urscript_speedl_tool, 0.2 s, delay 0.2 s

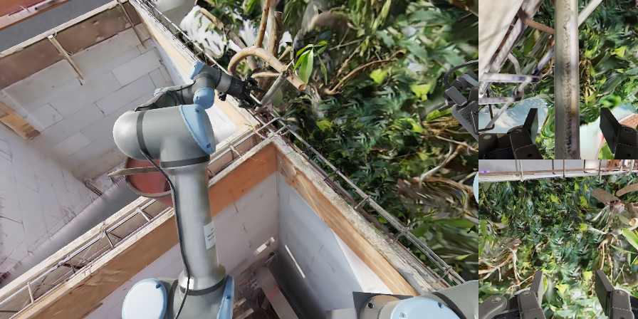R 391 440 344, 5 89 46, -55 -36 75, 51. L -10 785 806, 78 63 4, 24 -35 91, 60. Camera 861, -11 84 53, 99 13 0

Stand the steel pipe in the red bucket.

speedl(in_tool([0.000, 0.000, 0.000, 0.00, 0.00, 0.00]), a=5) # right
rq_move(108) # right
speedl(in_tool([0.001, -0.003, 0.054, 0.00, 0.00, 0.00]), a=5) # left
rq_move(69) # left
